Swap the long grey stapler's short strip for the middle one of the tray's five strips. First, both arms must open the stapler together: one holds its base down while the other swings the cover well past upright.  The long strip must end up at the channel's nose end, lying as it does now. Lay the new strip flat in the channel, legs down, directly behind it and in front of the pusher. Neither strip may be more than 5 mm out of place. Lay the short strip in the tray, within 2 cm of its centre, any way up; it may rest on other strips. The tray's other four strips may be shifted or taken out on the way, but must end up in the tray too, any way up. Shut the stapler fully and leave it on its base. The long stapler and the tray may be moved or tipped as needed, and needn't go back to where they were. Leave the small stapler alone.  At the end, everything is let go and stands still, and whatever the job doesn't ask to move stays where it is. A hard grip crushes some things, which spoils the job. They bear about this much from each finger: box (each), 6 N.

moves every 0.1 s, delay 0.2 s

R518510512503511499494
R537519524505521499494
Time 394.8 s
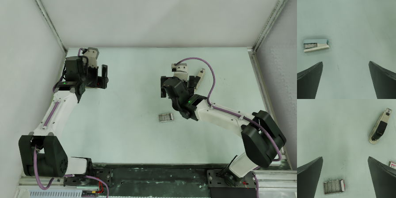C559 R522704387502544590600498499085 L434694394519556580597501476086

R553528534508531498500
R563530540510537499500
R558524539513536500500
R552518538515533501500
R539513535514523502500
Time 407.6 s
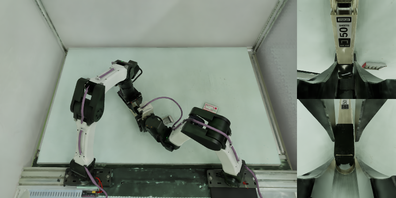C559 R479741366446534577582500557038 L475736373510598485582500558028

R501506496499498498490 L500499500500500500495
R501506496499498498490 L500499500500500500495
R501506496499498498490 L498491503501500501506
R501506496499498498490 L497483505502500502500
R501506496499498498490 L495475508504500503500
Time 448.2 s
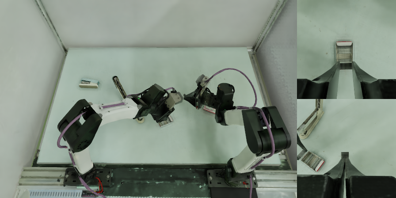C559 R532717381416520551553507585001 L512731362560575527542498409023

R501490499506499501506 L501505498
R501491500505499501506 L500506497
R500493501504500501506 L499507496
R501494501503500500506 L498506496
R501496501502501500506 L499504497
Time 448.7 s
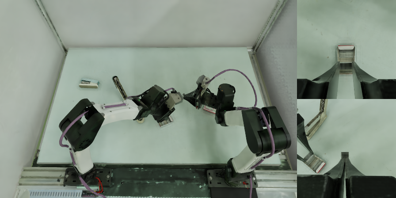C559 R531715380414516549550503586001 L512732363561574528543499410023

R501498501500501500506 L501502497
R501499501500501500506 L502500498
R501501501499501500506
R501502501499501500506
R501502501499501500506
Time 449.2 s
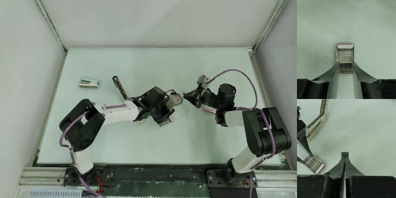C559 R531714381414515550550501586001 L512733362561574529543500410023

R501502501499501500506
R501501501499501500506
R501501500499501500506
R501501501499501499506
R501502500499500499506
R501501500500500499506 L500505501
R500501500500500500506 L500509501
R500500500500500500506 L500508501
R500500500500500500506 L500509502
R500500500500500500506 L501506503
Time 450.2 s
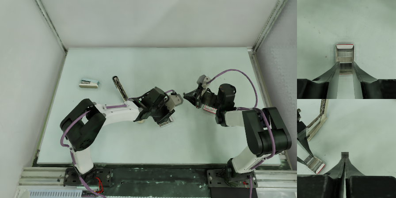C559 R531714380415515550551502586001 L512735362560575528543499410023

R500500500500500500506 L502506504
R500500500500500500506 L501506503
R500500500500500500506 L501506503
R500500500500500500506 L501505503
R500500500500500500506 L501505503
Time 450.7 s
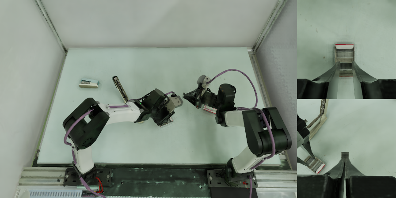C559 R531714380415515550551502586001 L512738362560575528543499410023

R500500500500500500506 L501503503
R500500500500500500506 L501502502
R500500500500500500506 L501500502501500499514
R500500500500500500506 L500499502
R500500500500500500506 L500499502
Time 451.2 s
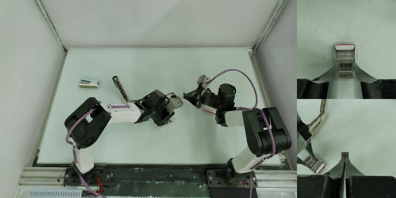C559 R531714380415515550551502586001 L512739362560575528543499410025

R500500500500500500506 L500499502500500500494
R500500500500500500506 L500499502500500500494
R500500500500500500506 L500499502500500500494
R500500500500500500506
R500500500500500500506
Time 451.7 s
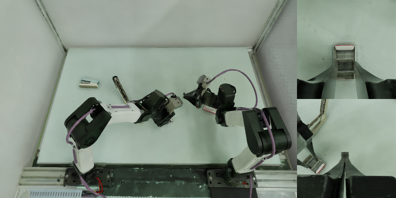C559 R531714380415515550551502586001 L512739362560575528543499410030

R500500500500500500506
R500500500500500500506
R500500500500500500506 L501498500
R500500500500500500506 L501498500
R500500500500500500506 L501498500
R500500500500500500506 L501498501
R500500500500500500506 L501498501
R500500500500500500506 L501498501
R500500500500500500506 L502498500
R500500500500500500506 L501498500
R500500500500500500506
R500500500500500500506
R500500500500500500506
R500500500500500500506 L507480505503500496500
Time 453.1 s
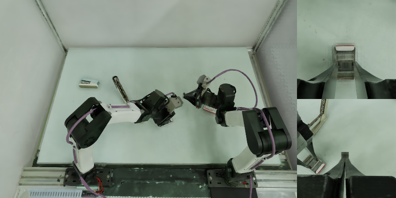C559 R531714380415515550551502586001 L513739362560575528543499410029

R500500500500500500506 L513461511507500493500
R500500500500500500506 L504452512494497486500
R500500500500500500506 L491449509481494480500
R500500500500500500506 L481453506468492475500
R500500500500500500506 L477461502460490474500
R500500500500500500506 L490467501457492471527
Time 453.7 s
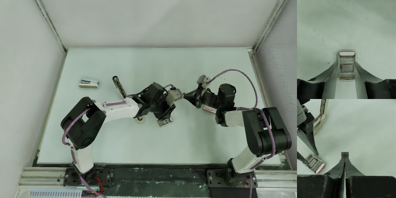C559 R531714380415515550551502586001 L512727368569568525547485413029

R500500500500500500506 L503469501456494468527
R510496495500500500506 L514473510457495466519
R519493490500500500506 L518479518457494466500
R528490485500500500506 L521480525459493465500
R528489481500497500506 L523476529461493464500
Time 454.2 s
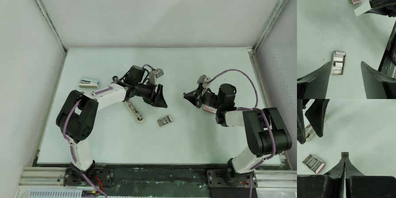C559 R534713380416515552553503585001 L510720375587549508544432442056

R512494485499495499506 L524470534464492463500
R497500491498494499506 L524467537465492462500
R485505496497494499506 L528467527471493467500
R480504501498495500506 L532466515477494471500
R479502506499496500506 L535466498487497480500
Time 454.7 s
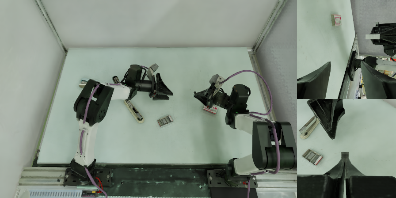C559 R542709378417515554555502584001 L519720388598518506518402491056

R481502511500498500506 L538468488496499486500
R486499512501499500506 L529474487501499491500
R490497510501499500506 L516483495502498494500
R494496508502499501506 L504490503502496496500
R494496507501499501506 L498493507502496497500
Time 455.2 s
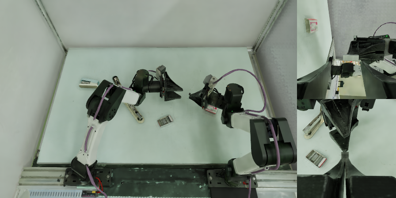C559 R537711378416517551552503585001 L531714383600504504504400503056

R494497506501499501506 L498494507502496497500
R494498505501499501506 L498495506502497498500
R495497504501499501506 L498496505502497498500
R496497503501499500506 L498498504
R498497502501499500506 L498500503
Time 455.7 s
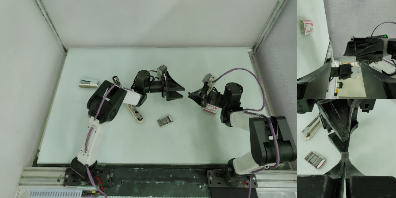C559 R536710379415516551552502585001 L531712385600502506501400503056

R499498501501500500506 L498501502
R500501499500500500506 L498502500
R500503499499500500506 L499503499
R500503498499500500506 L500503498
R500503498499500500506 L500503498
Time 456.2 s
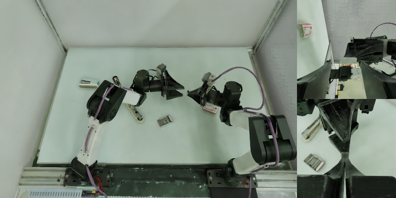C559 R535709380415515551552501586001 L531711386600500508500400501056

R500502498499500500506 L500503498
R500502498499500500506 L500503498
R500502499499500500506 L500503498
R500502498499500500506 L500503498
R501502498499500500506 L500503499
R501502499499500500506 L504500498
R501502499499500500506 L508499498
R500502499499500500506 L510497497498500501500
R500502499499500500506 L511496498
R501502499499500500506 L512496497
R501502499500500500506 L514495495
R500502499500500500506 L515495494
R500501499500500500506 L515494494
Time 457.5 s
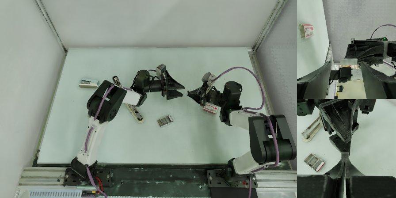C559 R535709380415515551552502586001 L532712386600501509501400503056

R500500500500500500506 L512494496
R500499500500500500506 L510494498
R500499500500500500506 L508494499
R500499500500500500506 L507493499
R500499500500500500506 L507493499
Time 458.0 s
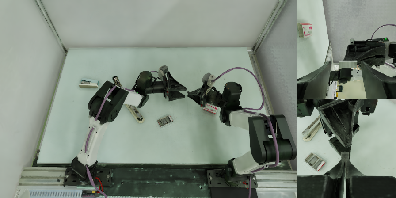C559 R535710380415515551552502586001 L533712385600502509501400503056

R500499501500500500506 L507493499
R500499500500500500506 L507493499
R500499500500500500506 L505493499
R500499500500500500506 L503495500
R500499500500500500506 L500497501
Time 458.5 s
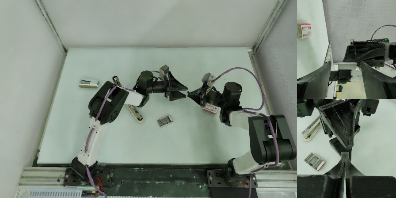C559 R535710380415515551552502586001 L535711384600502508502400503056

R500499500500500500506 L500497501
R500499500500500500506 L500497501
R500499500500500500506 L499498500
R500499500500500500506 L499498500
R500499500500500500506 L499498500
R500499501501500500506
R500499501501500500506
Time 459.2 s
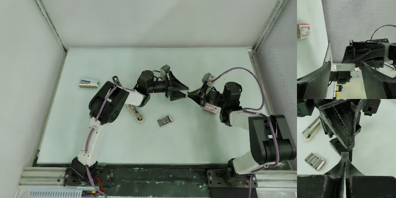C559 R535710380415515551552502586001 L535711384600502508502400504056

R500499501501500500506
R500499501501500500506
R500499501501500500506 L500499499
R500499501501500500506 L500500497499500500500
R500499501501500500506 L500500497
R500499501501500500506 L500500497
R500499501501500500506 L500501497
R500499501501500500506 L500500497
R500499501501500500506 L500501497
R500499501501500500506 L500501497
R500499500500500500506 L500501497
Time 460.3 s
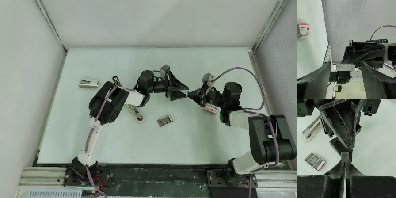C559 R535710380415515551552502586001 L535711384600502509502400504056

R500500500500500500506 L500500497
R500500500500500500506 L500499498
R500500500500500500506 L499497499
R500500500500500500506 L499497500
R500500500500500500506 L500496500
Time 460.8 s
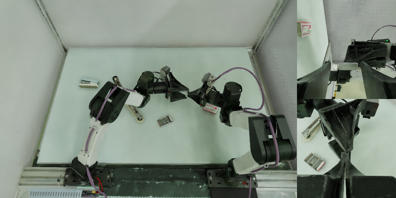C559 R535710380415515551552502586001 L536712383600503508502400505056

R500500500500500500506 L500496501
R500500500500500500506 L500498501
R500500500500500500506
R500500500500500500506
R500500500500500500506
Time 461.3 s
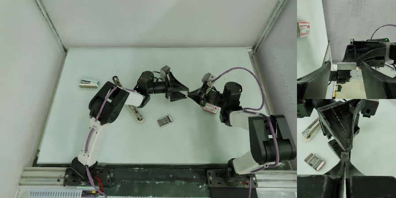C559 R535710380415515551552502586001 L535711383600502508502400505056

R500500500500500500506 L500500501500500500494
R500500500500500500506 L500500501500500500494
R500500500500500500506 L500500501500500500488
R500500500500500500506 L500500501500500500488
R500500500500500500506 L500500500500500500488
R500500500500500500506 L500500500500500500488
R500500500500500500506 L500500501500500500488
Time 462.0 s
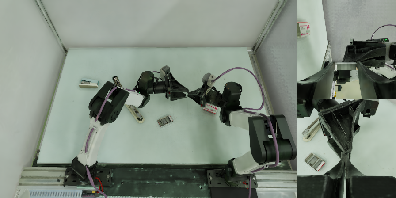C559 R535710380415515551552502586001 L535711383600502508502400505038

R500500500500500500506 L500501500500500501488
R500500500500500500506 L500502500500500501488
R500500500500500500506 L500501500500500501494
R500500500500500500506 L500501500500500501494
R500500500500500500506 L500501500500500501494
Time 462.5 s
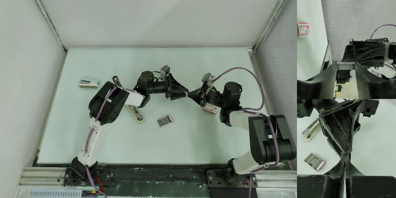C559 R535709380415515551552502586001 L535711383600502508501400504033

R500500500500500500506 L500501500500500501504
R500500500500500500506
R500500500500500500506
R500500500500500500506
R500500500500500500506
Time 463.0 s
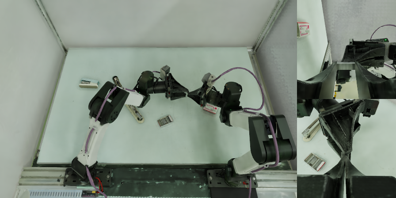C559 R535710380415515551552502586001 L535711383600502508502400505033

R500500500500500500506
R500500500500500500496
hold
hold
hold
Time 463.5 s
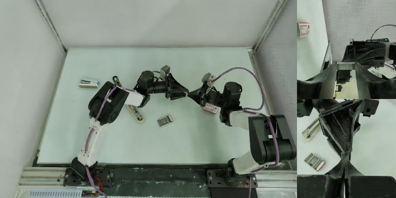C559 R535710380415515551552502586000 L535711383600503508502400504033

hold
R503500498
R506500496
R509500495
R511500492
R521501481499500499540 L488494507
R530503472499501499540 L476489513
R500509468497506497540 L461490512510499506500
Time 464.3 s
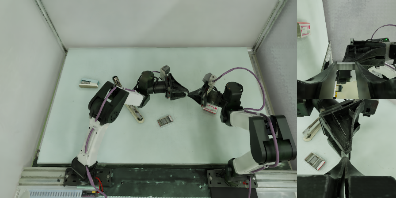C559 R537709379415515551552502586007 L535711383600503509502400504033

R463515469495509496524 L447492511519498511500
R432522473492512495520 L441499503529498517500
R428523481491517495510 L442508494534499521500
R439521495493526494500 L445521488536500524500
R444520502494530494500 L446531486535500526500
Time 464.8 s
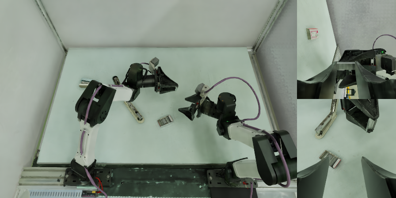C559 R521712364416521550552502585061 L519704389598510516513403480033

R444519506495532494500 L444534489535499527500
R441510510497532496500 L443534493536497527500
R448509513499530498500 L442532494537496527500
R456515513498528498500 L442530495538496527500
R475526515498523498500 L442528496538496527500
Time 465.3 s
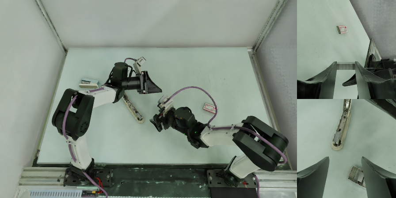C559 R491720359430532564568501573061 L500708384592527528538429441033

R485531515499517498500 L442526497538496527500
R491533514500512499500 L441525498538496527500
R488529514501508501500 L441524498538496527500
R487512511502505504500 L458520501527497520500
R490498508503504505500 L476513504518499513500
